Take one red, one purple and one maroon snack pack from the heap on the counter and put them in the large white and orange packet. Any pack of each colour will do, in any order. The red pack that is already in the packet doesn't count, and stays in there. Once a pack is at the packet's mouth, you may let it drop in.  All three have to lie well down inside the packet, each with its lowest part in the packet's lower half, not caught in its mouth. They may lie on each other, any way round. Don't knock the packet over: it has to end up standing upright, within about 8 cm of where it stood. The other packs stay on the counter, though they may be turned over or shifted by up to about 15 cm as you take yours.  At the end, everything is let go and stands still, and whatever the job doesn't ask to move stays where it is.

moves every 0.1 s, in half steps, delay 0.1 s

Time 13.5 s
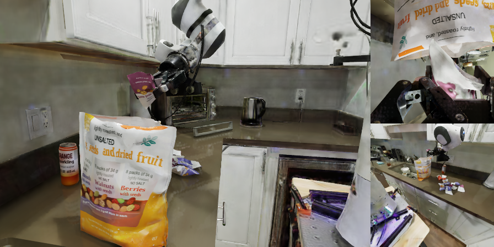C513 R475512388455544422584491446060e583424370

R465454440495494526490
R461454437496498522490
R460454434498502518490
R458458434500504517490
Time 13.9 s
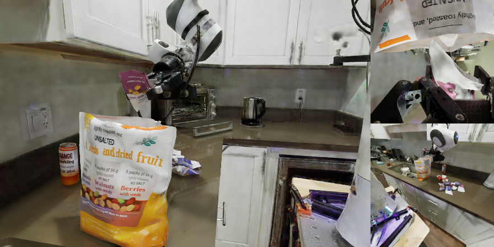C513 R473511378457540419587493450060e583423368

R459460438500504517490
R465460462501506515490
R468468471499506515490
R468474477499506515490
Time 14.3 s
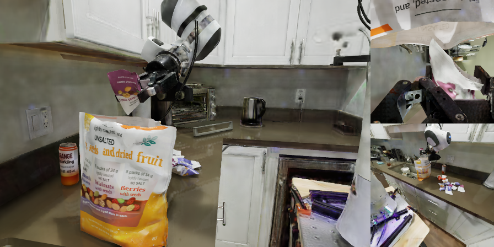C513 R471512367458541419587494451060e585422364

R465478479499506515490
R466476488498506516490
R468478495498506516490
R469478503498506516490
